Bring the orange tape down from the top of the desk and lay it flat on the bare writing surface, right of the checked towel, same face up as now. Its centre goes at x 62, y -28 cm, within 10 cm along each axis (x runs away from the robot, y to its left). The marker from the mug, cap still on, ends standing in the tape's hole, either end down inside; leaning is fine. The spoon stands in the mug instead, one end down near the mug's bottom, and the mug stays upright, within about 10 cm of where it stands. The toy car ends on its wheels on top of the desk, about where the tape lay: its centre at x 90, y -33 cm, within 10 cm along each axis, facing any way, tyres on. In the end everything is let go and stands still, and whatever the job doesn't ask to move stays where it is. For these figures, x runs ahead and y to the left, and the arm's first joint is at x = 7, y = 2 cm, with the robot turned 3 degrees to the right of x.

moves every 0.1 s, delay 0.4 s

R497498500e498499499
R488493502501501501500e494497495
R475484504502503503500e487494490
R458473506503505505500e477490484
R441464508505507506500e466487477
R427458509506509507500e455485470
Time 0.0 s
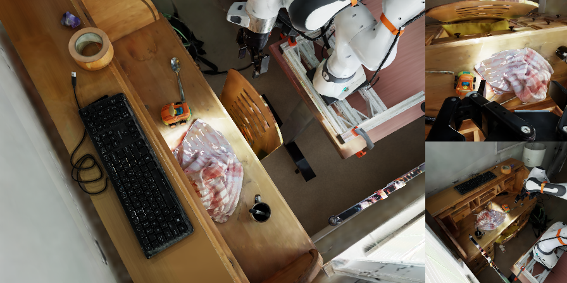C573 R526746383493596472542478412089e646668432

R415454509508510508500e445485465
R405452508509510509500e436487463
R398452507509510509500e427491462
R393453505508510510500e421496463
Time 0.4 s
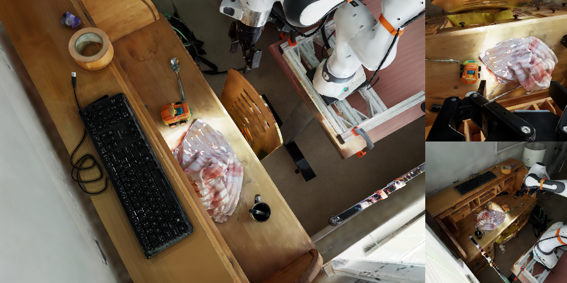C573 R516738384486595473540480410089e642666429

R390455505507511510500e416502466
R389458505506510510500e413508469
R391462505505510510500e412515474
R394466505504510510500e413521478
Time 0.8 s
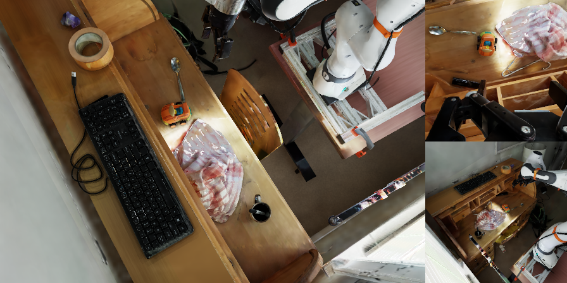C573 R492724386474594480533489406089e627663421

R399471506503509509500e416527483
R406475507502509509500e420531487
R414479509501508509500e426534491
R423483511500508508500e433535495
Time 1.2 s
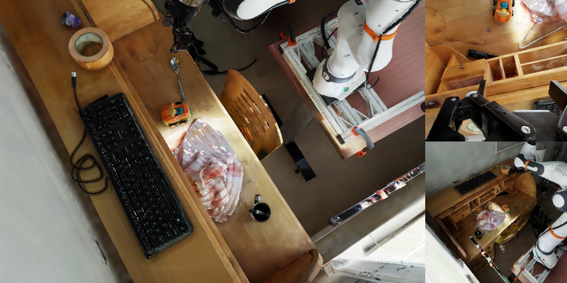C573 R460711388461591487524497403089e604665412

R433485512500507508500e442534498
R444487511500506507500e451532500
R456489509499505506500e460527501
R468490507499504504500e471521501
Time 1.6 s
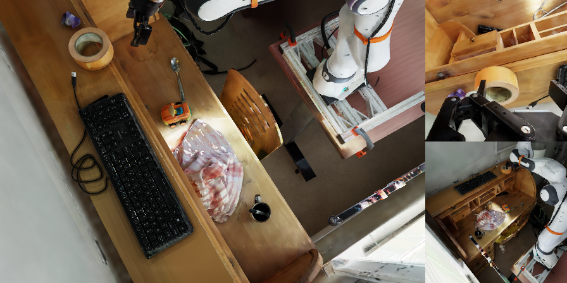C573 R436706390453588491518500402089e586672409

R479492504500503503500e480515501
R488493502
R493494501
R496494501
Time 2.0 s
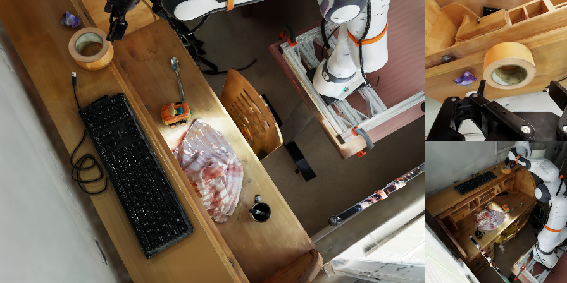C573 R423704393448585493514500401089e575678409

R497495502
R497496502
R498498502
hold
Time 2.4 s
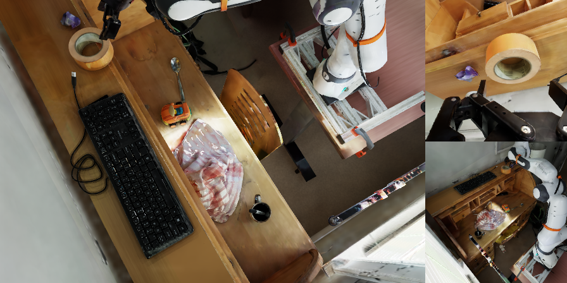C573 R421703393446584493513500401089e572680409

hold
hold
hold
hold
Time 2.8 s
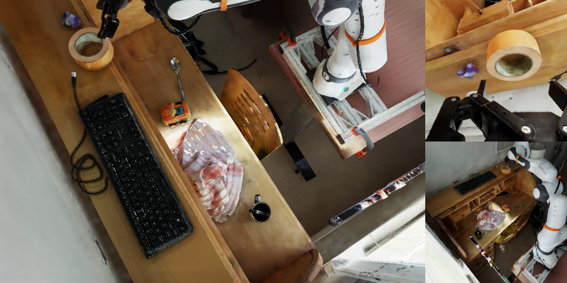C573 R420702393446584494512500401089e571681409

hold
R493507505500500500490
R486513510500500500490
R477521515500501501478
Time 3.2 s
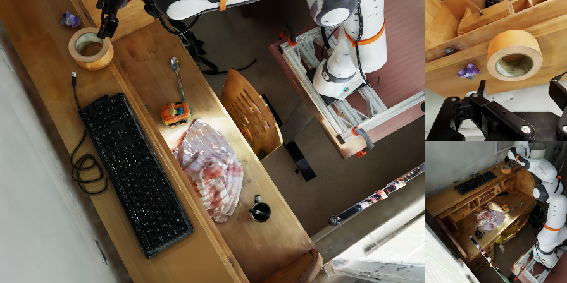C573 R420702393446584494512500401089e570681409

R470525518500501501487
R467528517500500502477
R465528515499499503487
R469529509499498504488
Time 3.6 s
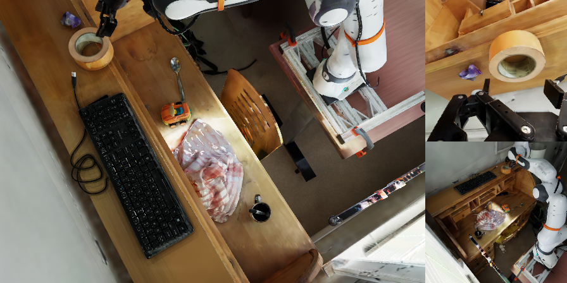C573 R419704395446584494511500401077e569682410

R473529505499497504500
R479527499500497504500
R484525496500496503500
R488518495500496503500
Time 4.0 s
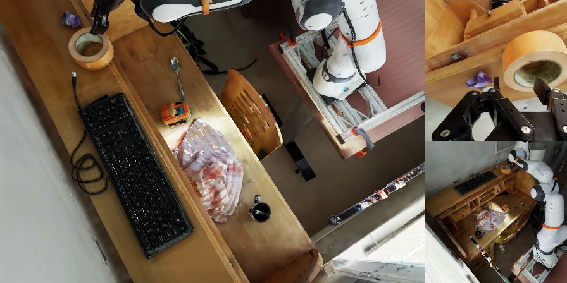C573 R412714401447585496508500400053e563688411

R492513495500496503500
R494506496500496503500
R497502496500497503500
R498500497500497503460
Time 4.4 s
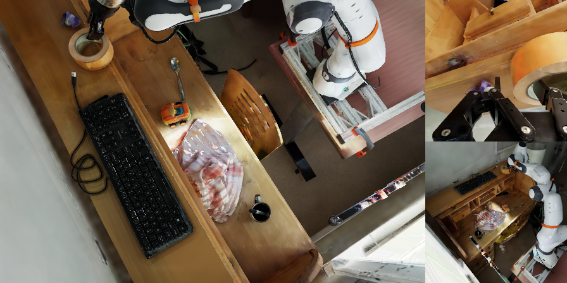C573 R406724402447585496507500400052e559693411

R499499497500497502460
R499500497500497502460
R500500497500497502462
R500501499500497502472
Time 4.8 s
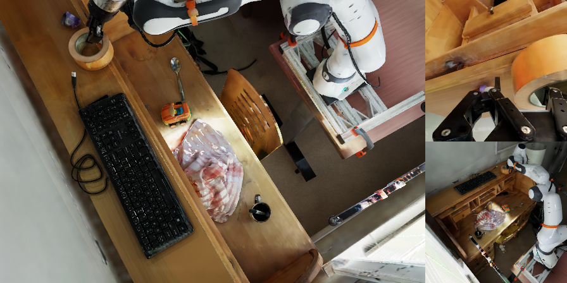C573 R405726402446584496507500400049e558694411

R501501500500498501475
R501501501500499500475
R502502501500500500475
R502502501
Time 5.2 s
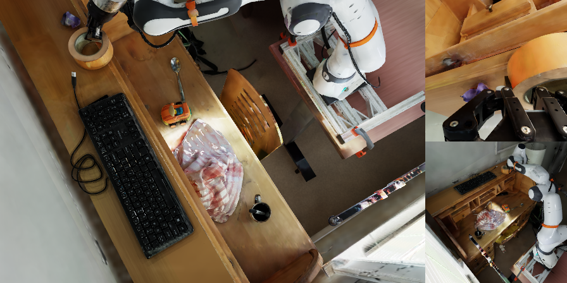C573 R404725401445583495509500400026e558694411

R502501501
R502501501
R502502501
R506493501
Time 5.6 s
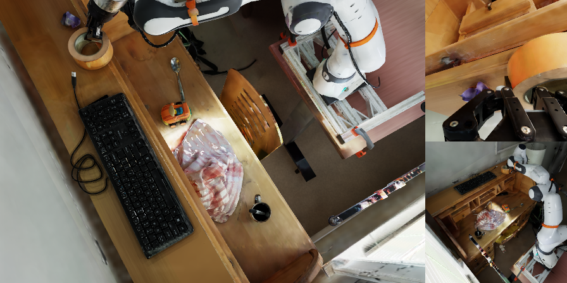C573 R404725401444583494510500401026e558693411

R511485502
R518482503
R522479502
R523477500
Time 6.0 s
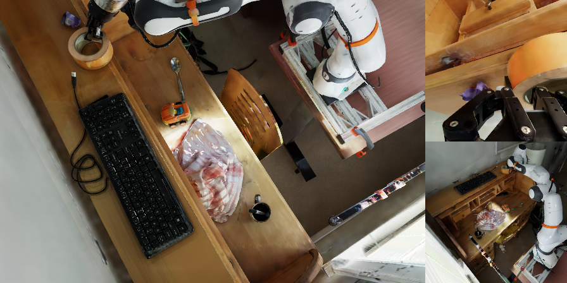C573 R404725401444582494510500400026e559693411

R522476498
R516479497
R513481496
R510483496
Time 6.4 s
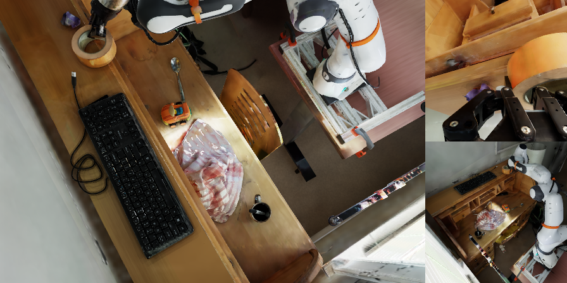C573 R407724403445583495510501401026e562690411

R509483496
R509482496
R509481496
R507481496498500503490
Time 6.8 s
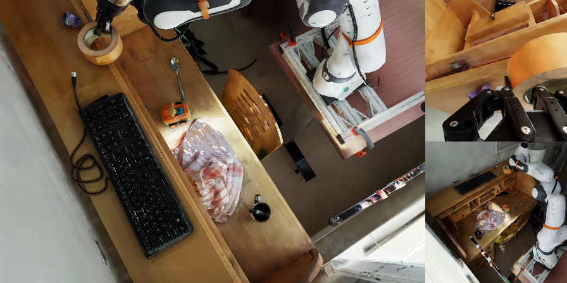C573 R412722403446584495510501401026e566685412

R504482496498500503490
R501483495498500503490
R499484495498500503490
R498484495498500503490
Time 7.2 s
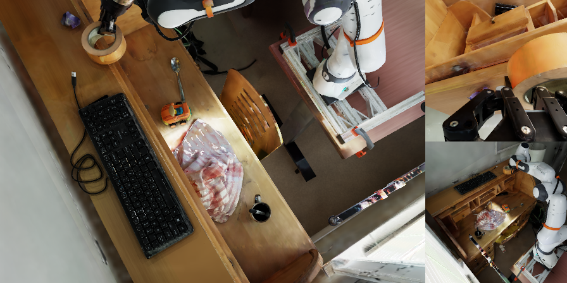C573 R415721404447584496510501401026e569682412

R497484494498500503490
R498485495
R498489495
R498494496
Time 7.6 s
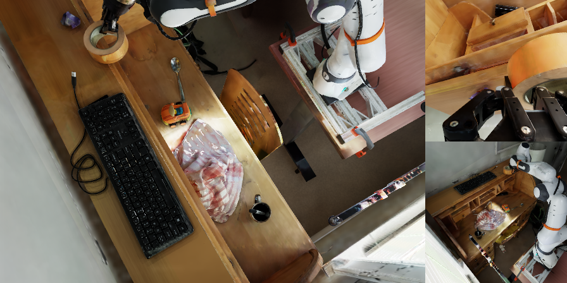C573 R416721404446584496510501401026e570681412

R497498497
R497500499
R497501500
R497501501
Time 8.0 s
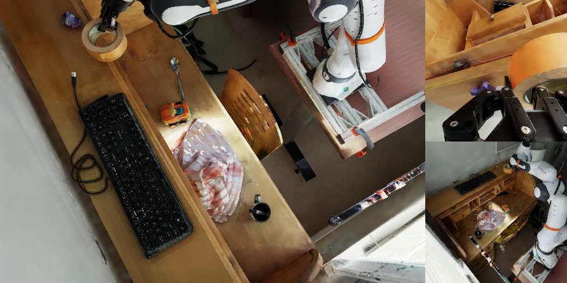C573 R416717403445583495510501401026e571681412

R497501501
R497501500
R498501500
R498501499
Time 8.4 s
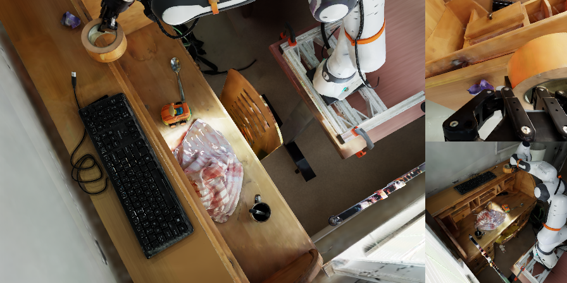C573 R416717402444583494511500401026e571680412

R499501500
hold
hold
hold
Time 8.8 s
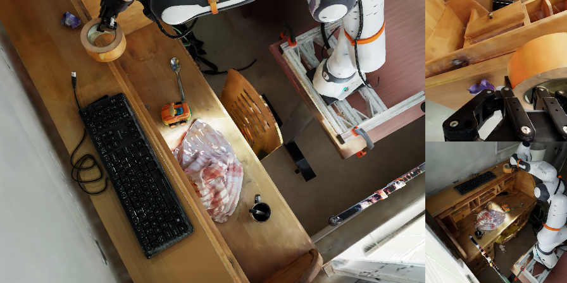C573 R416717403444583494511500401026e571681412

hold
hold
R502501500
hold
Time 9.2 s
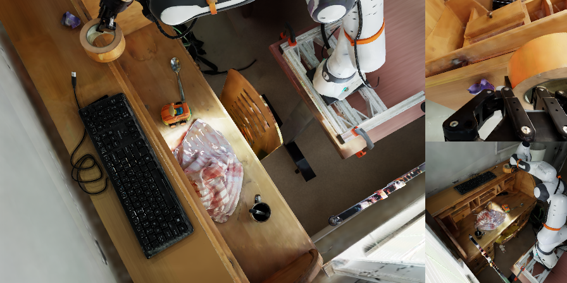C573 R415717403444583494511500401026e570681412

hold
R511500507
R521499514
R533498522500501500490
R543497527
R550498529500500501490
R553501529501500501490
R553509528
R552516527
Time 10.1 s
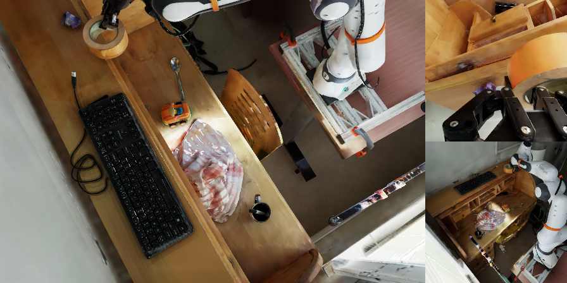C573 R419717408445583495508499400026e575678413

R547527525501499501490
R542535524
R533542520501500502490
R526546516
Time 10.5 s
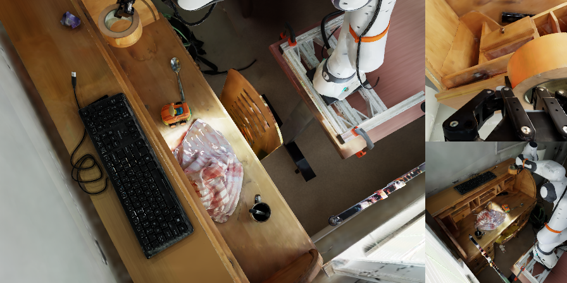C573 R429717415445584496506499400026e584672415

R518548511
R513549508501499502490
R509548507
R505548506501500503490
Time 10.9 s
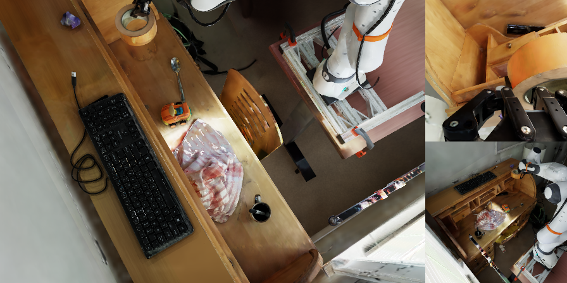C573 R438726421446584497504499400026e591668416

R502548506501500503490
R500549506502500503490
R499549506
R499548505
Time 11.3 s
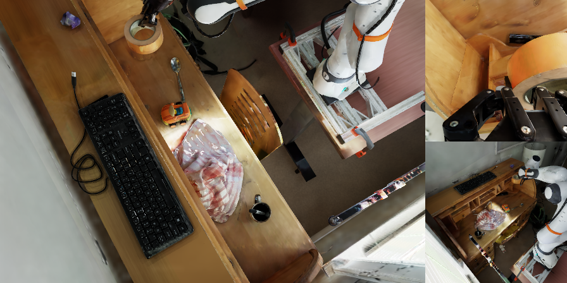C573 R441743423446584497503499400026e590669416

R498548504501499502490
R498547504
R498547503501499503490
R498547504502499503490
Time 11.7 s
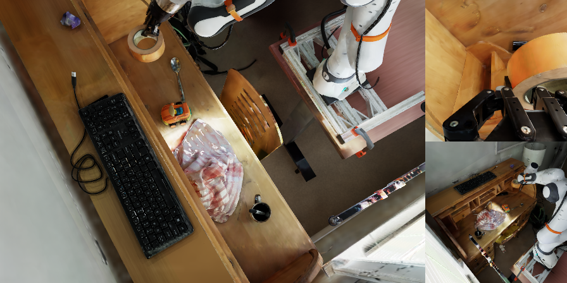C573 R440758424446584499501499400026e585671416

R499548504502500503490
R499547505502500502490
R499546505502499502490
R499545505502499503490
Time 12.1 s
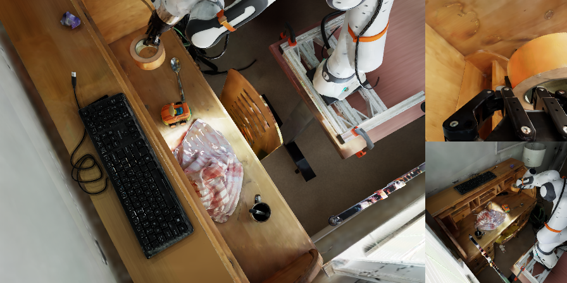C573 R439771425446584499500498400026e580675416

R499544505502499503490
R499543505502499503490
R499542505502499503490
R498541505502498503490
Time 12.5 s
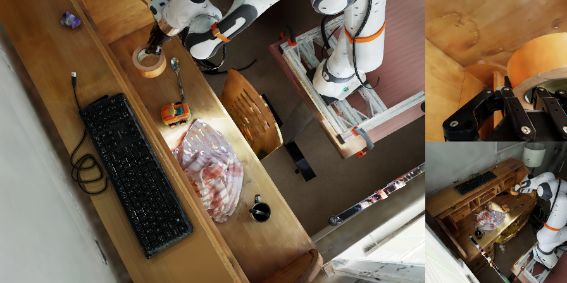C573 R438786425446584499498498400026e572680417

R497540505502498503490
R497539505502498503490
R497538504502498503490
R497538504503498503490
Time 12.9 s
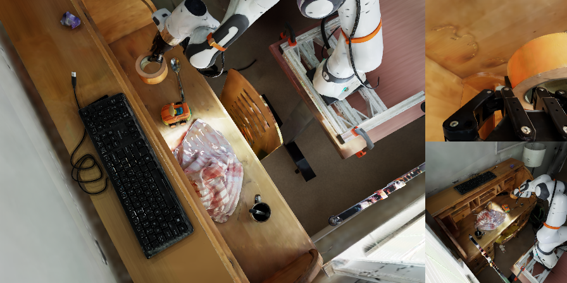C573 R438802425446584500497498400026e565686419

R497536503503498503490
R497532503503498503490
R497526503503498503490
R497520503503498503490
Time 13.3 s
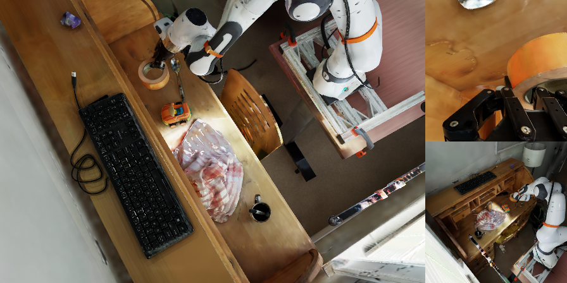C573 R438813426446584499497498400026e560692420

R498515503503498503490
R498511503503497503490
R499509503503497503490
R499508503503497502490
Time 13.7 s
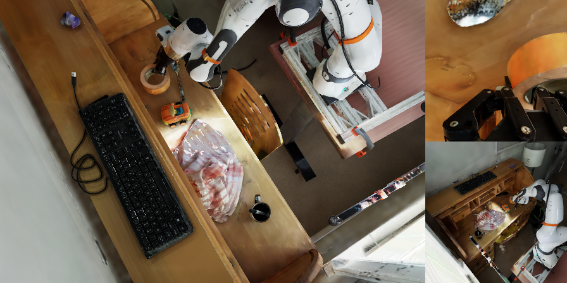C573 R438823426446584500497498400026e555699421

R500504504503497502490
R500504503503497503490
R500505503503497503490
R501505503503497503490
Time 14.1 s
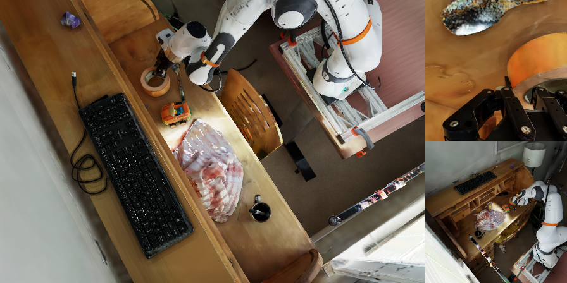C573 R437828426446584500497498400026e553702422

R501503503503497502490
R501501503503497502490
R500499503503497502490
R501499503503497502490
